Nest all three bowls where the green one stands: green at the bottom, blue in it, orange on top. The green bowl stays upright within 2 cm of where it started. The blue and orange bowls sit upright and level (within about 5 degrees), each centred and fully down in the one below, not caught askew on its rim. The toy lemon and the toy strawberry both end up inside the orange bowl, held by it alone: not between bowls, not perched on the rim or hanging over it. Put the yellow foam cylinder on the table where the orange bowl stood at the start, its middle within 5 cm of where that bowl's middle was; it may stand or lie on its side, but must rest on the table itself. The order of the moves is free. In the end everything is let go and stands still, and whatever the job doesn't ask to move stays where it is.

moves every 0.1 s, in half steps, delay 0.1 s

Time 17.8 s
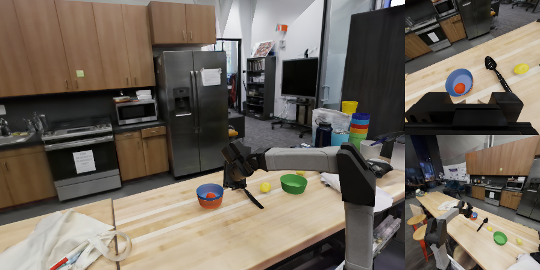C517 R517615445480558579597523507029

R493504508
R493504508
R493504508
R494504507
R495506504
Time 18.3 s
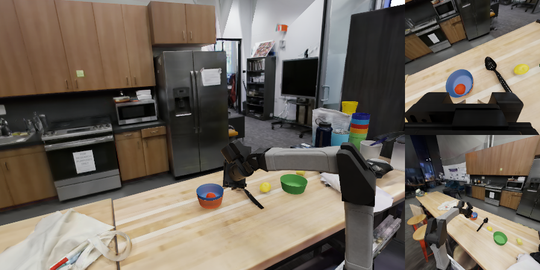C517 R517614445480557580597524507029

R497508504
R497508504
R499510503
R499510503
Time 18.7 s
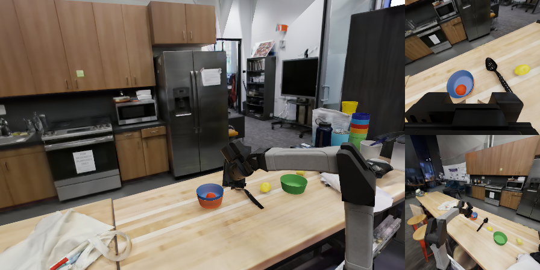C517 R516614445480557580597524507029

R499508503
R501508502
R501504502
hold
hold
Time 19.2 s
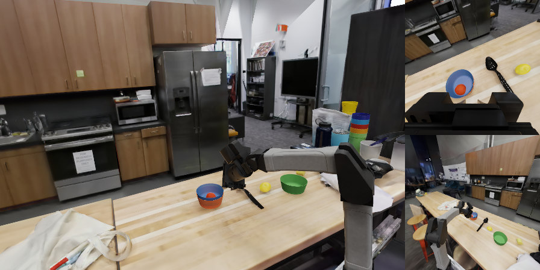C517 R516616446480557580597524507029

R500500513
R499502527
R496506553
R494502578499498503500
R492500586499494503500
R487500577497492504500
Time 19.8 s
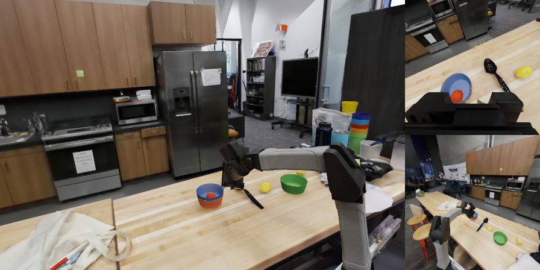C517 R517619456484559579597523503029

R484498550497490504500
R480508527496488502500
R481514516494488501500
R484514512496490500500
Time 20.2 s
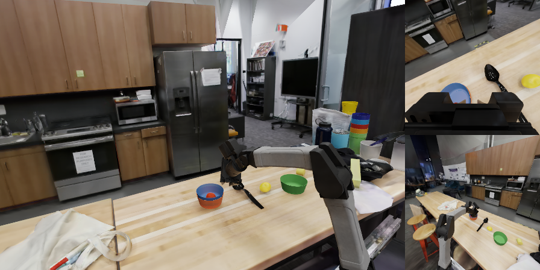C517 R515621463483560578597524503029

R486514509494492501500
R491514504494492501500
R490510502495494503500
R491510500496494502500
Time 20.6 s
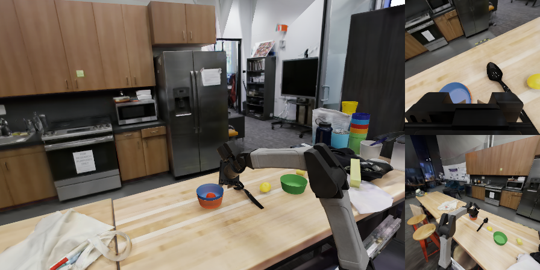C517 R514625464482562576597523504029

R494506501496494502500
R492508502496494502500
R491514500495494503500
R491516500495496503500
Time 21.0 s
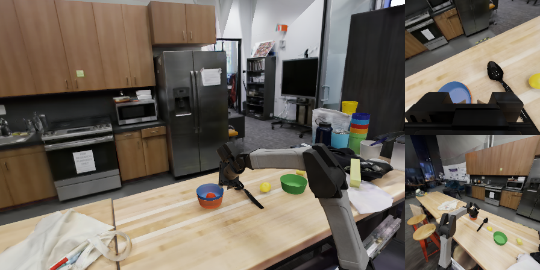C517 R514626464482563576597523504029

R492512502495496503500
R494506501
R494502501
R494498501
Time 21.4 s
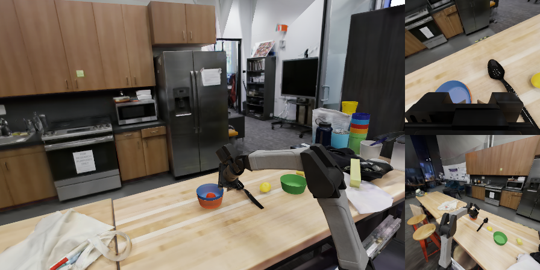C517 R514628464482564575597522504029

R494498501
R496498500
R496498502
R496496502
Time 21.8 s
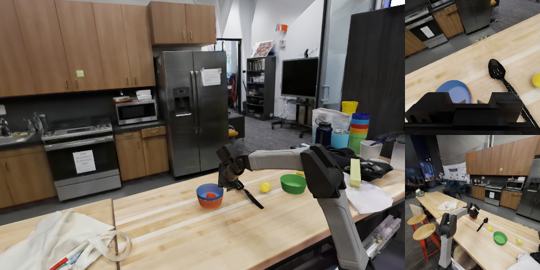C517 R513628463481565574597523505029

R496496502
hold
hold
hold
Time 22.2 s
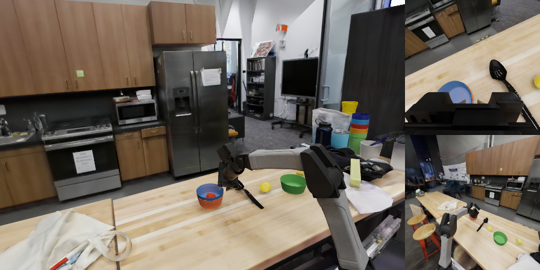C517 R513627464480564574597524505029

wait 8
R502502499500500500491
R502504499500500500491
R502504499500500500489
R502504499500500500495
R502504499500500500492
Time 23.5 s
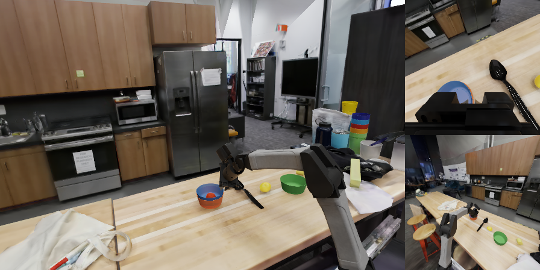C517 R513627464480564574597524505009

R501504497
R501504497500500500491
R502504499
R502504499
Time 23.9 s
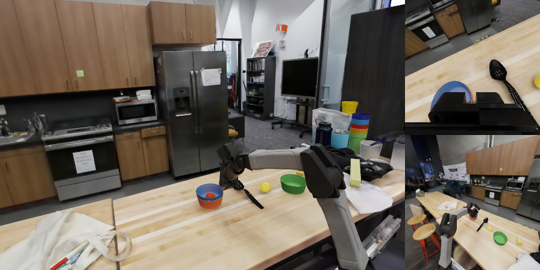C517 R513627464480564574597524505000

R501504497
R501504497
R503496496
R503486496
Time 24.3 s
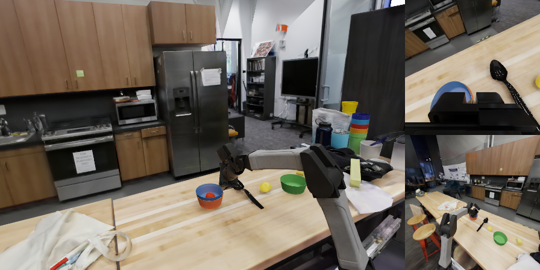C517 R512627464479564574597525506000

R503470496
R503452496
R503428496
R502408499
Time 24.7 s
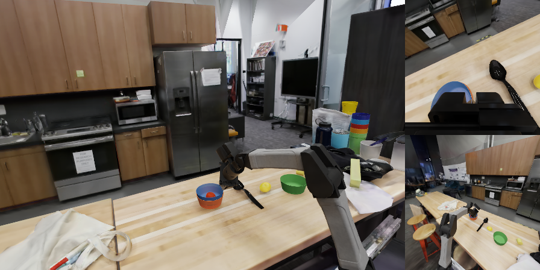C517 R513624464480564574597524505000

R502416499
R505436496
R507472492495500494500
R507496492492500493500
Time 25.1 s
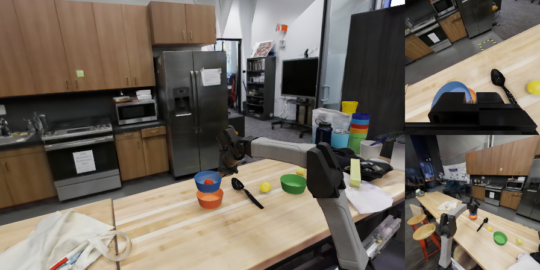C517 R512611465478561576596527506000

R507506492494500492500
R505500496496500495500
R503490496
R502486499
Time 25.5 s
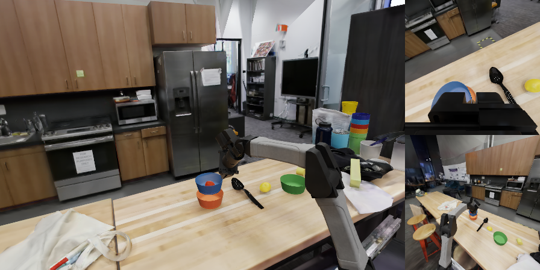C517 R513613464480564574597524505000

R500486500
R498490501
R500496500
hold
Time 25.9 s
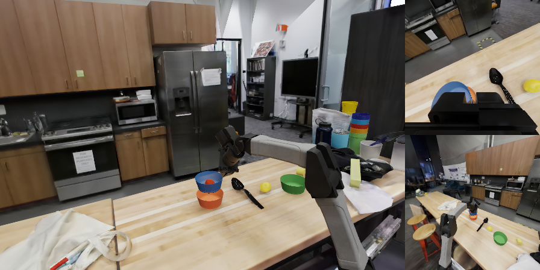C517 R513611464479564574597525506000

R500504500
hold
hold
hold
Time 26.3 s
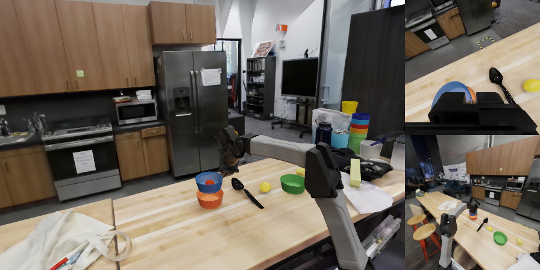C517 R513612464480565574597524505000

R501496502
R501496502
R501496502
R500496500
hold
R500496500
R500496500
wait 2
R500496500
hold
R517496503500502500500
R537496507
R564498510500506500500
R589496511500508500500
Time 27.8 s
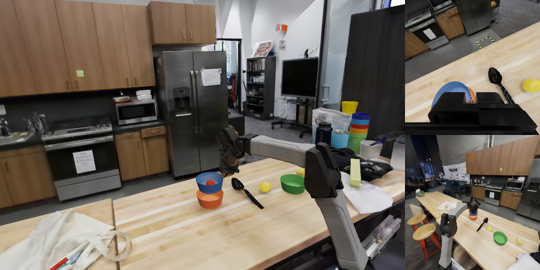C517 R516614465482566573597523503000

R589482511504506503500
R583466512510504507500
R576462511511502508500
R578468510511500508500
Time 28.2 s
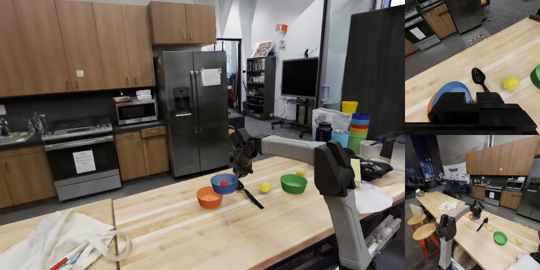C517 R533615467489568573598521495000

R557474509508500507500
R560478510507500506500
R562480509507498506500
R574482507506500504500
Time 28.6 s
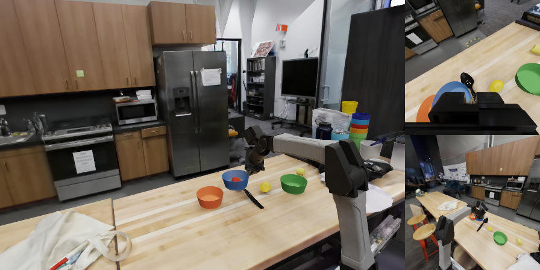C517 R544614469491567574597522492000

R562480506506500504500
R563476508509500505500
R562480506509498505500
R573484505506498504500
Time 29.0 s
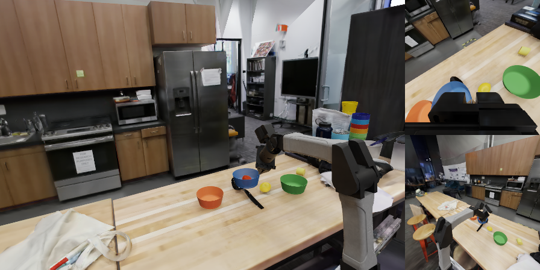C517 R556614471495567574597522487000

R561482507506498504500
R562482509508498503500
R562482506508498503500
R571484506508498503500
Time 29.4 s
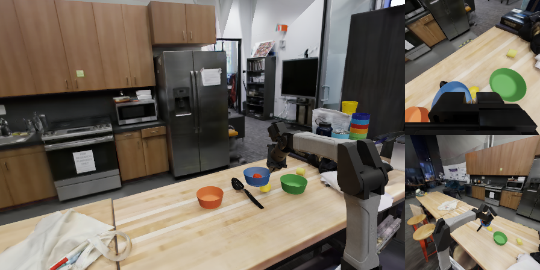C517 R568613473498567574596522483000

R558482506508498503500
R561482507508498503500
R561482507508498503500
R570484507508498503500
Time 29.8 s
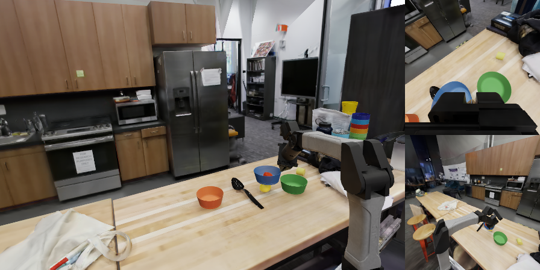C517 R581613475501567574595522479000

R560484505508498503500
R562484504507498501500
R560484505507498501500
R569484510507498501500
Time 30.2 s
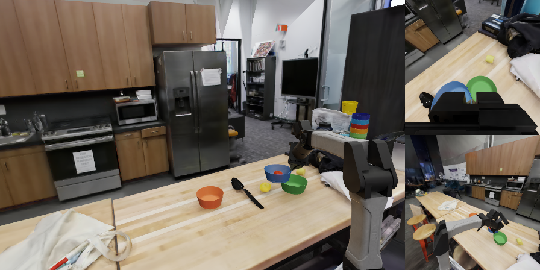C517 R593613476504567574594522475000

R555484509507498501500
R559486512509498500500
R559488518509496500500
R547490520509496500500
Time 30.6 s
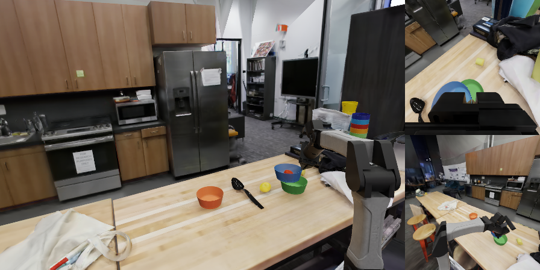C517 R605613476506567574593523471000

R543500522507496501500
R533512524506496499500
R516526524504494500500
R507536519506492499500
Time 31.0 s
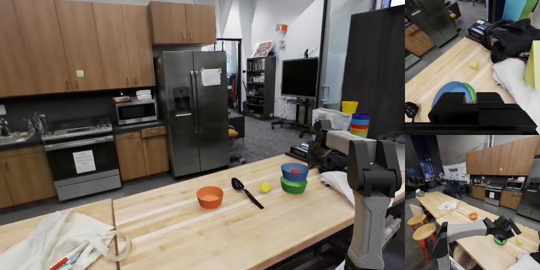C517 R612614477508566574592523469000

R498546514504492500500
R497556508503494501500
R499546507503494501500
R498534510505494502500
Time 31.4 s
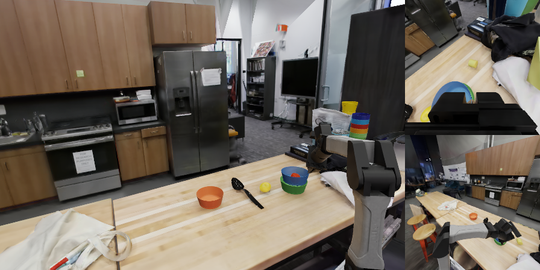C517 R612620477507566574593523470000

R499528512505496502500
R500528509504496500500
R499532507
R498534505
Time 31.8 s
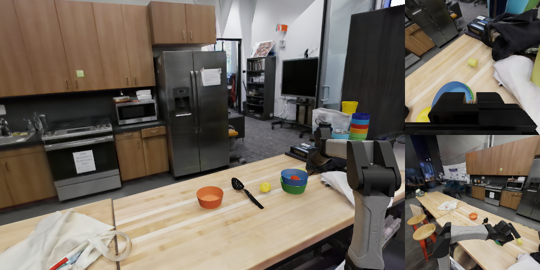C517 R612623478507565576593523471000

R498528505
R500522504
R498518505
R500518504
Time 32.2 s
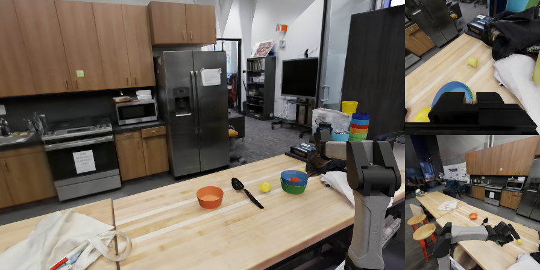C517 R612624478507565576593523471000

R499520503
R499522503
R498520501
R498514501
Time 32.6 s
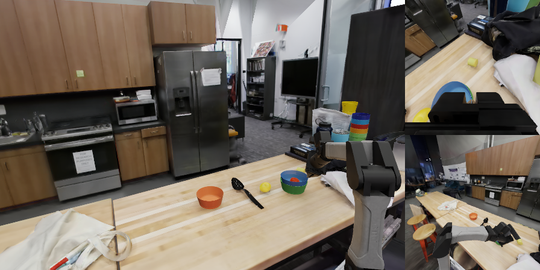C517 R612626478507565576593523472000

R501506502501498502514
R501500502501498502507
R500500500500498500510
R499504498
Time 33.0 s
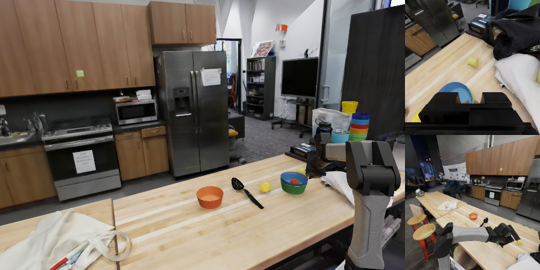C517 R612626479505564577593524473005

R498504496497500499516
R498504496498500501507
R503488496498500501505
R505472496
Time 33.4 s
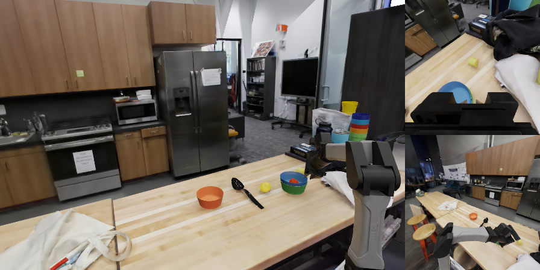C517 R612626479505564577593524474020

R508452494
R512436492497500499500
R505442487493492499500
R493462477487486500500
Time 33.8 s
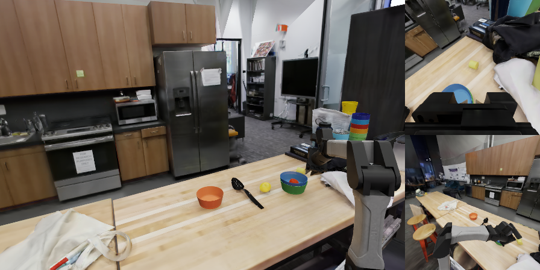C517 R613618480505562578594524475020

R479488464477474498536
R466506456470464497536
R459514451465456496523
R453516447463452497500
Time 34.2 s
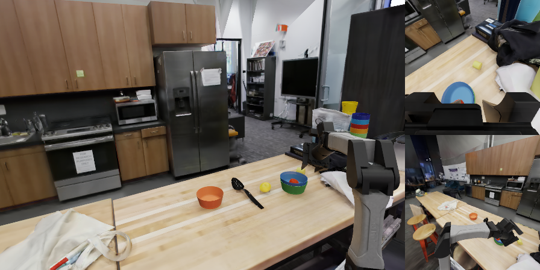C517 R611617478496568573597521486057

R452514445463452497500
R453510447465454496500
R455508451470460497500
R458506453475466498500
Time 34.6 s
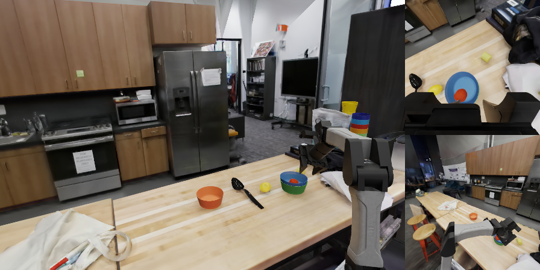C517 R606619473484578561598518504057

R464504455478470499500
R469500462479474499500
R469496468481476498500
R473496471486480498500
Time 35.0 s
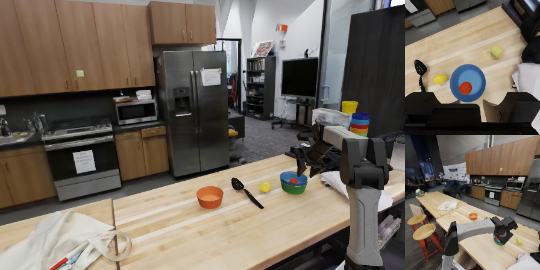C517 R603620470477582552597518514057

R473496471487480500500
R475496470487480500500
R478492477488486499500
R482492480491490500500
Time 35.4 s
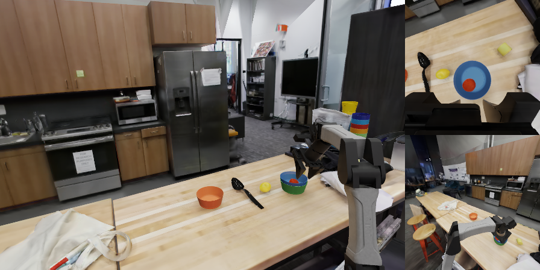C517 R601621468474585546596518521057

R485490483494494501500
R489490485494496501500
R490488487
R489488490
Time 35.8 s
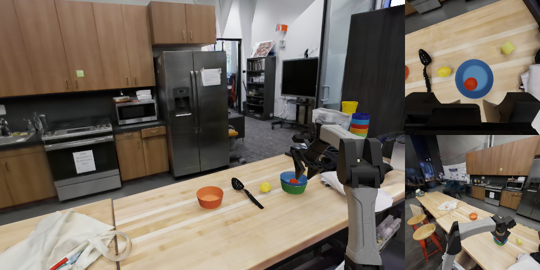C517 R601621467473586544596518523057

R489490492
R492496493
R497500495
hold
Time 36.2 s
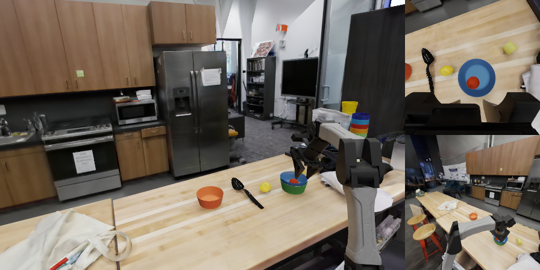C517 R599620466472586542595519523057

hold
hold
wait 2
R496502515502504499500
R489506529502508499500
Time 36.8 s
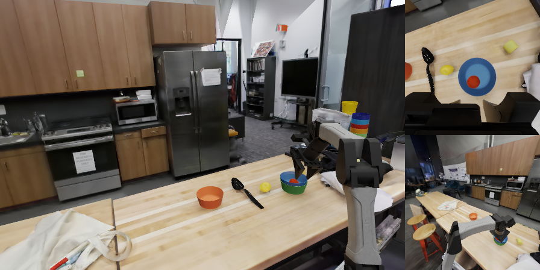C517 R599620466472586542595519523057

R481518549502514499500
R476526562500520500500
R486522555501522497500
R496526548502520495500
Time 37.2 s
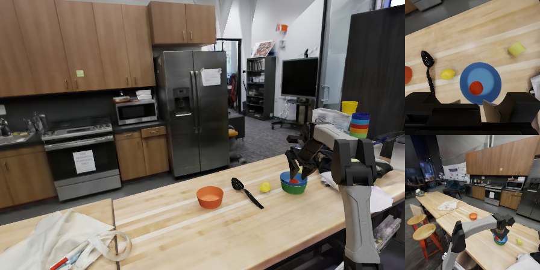C517 R594624471472587540595522521057

R504528538502518495500
R509522533502516495500
R507524530502512495500
R508526527501510493500
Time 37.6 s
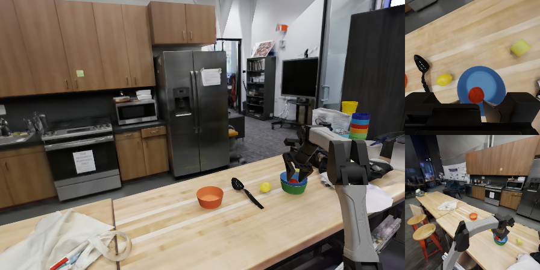C517 R594627474473588539596522516057

R509532524499510494500
R511538524498508492500
R512538521498508492500
R514544520497508493500
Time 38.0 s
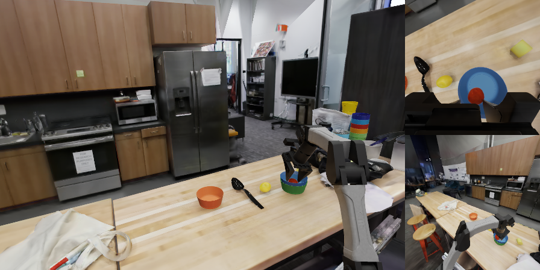C517 R593627474473588539596522516057

R514550520496508491500
R515554522496508491500
R516554521495508489500
R519552522495508489500
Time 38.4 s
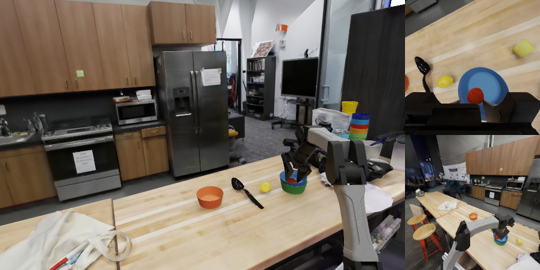C517 R592629475472588538596524515057

R522540518499508487500
R524540518499508487500
R526540517499508487500
R526540517499508487500
R526540517499508487500
R526540517499508487500
R526540517499508487500
R519524513499508487500
R513510509499508487500
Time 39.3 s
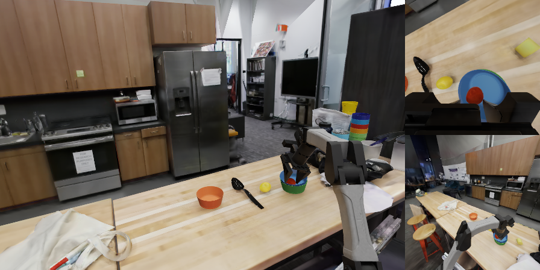C517 R592629475472588537596524516057

R511486504499508487500
R505462497497508488500
R509444491498508490500
R512434483499510489500
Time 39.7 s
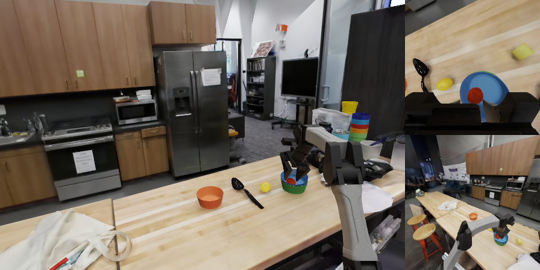C517 R592624477475588540597520516057

R520450473501514484500
R526466466503518479500
R529474462509520476500
R528458465517520474500
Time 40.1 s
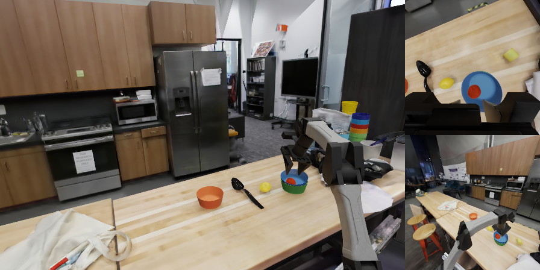C517 R594621473482591539598514513057

R526446485527518477500
R524444504531516481500
R519458513525514486500
R515472513518512492500
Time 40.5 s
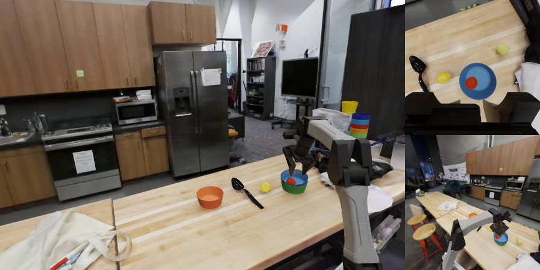C517 R596616470491589545599505510057

R511478510514510493500
R508478507514508496500
R507480506512508497500
R506480504512508497500
